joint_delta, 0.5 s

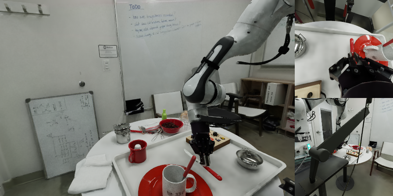R joints -21 55 22 -108 -3 127 0, 447 72 75, -52 28 -81, 8 96 28, 12. Camera 119 489 480, 86 -44 -26, -47 -88 -4

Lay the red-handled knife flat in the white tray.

R520515469469470554495488
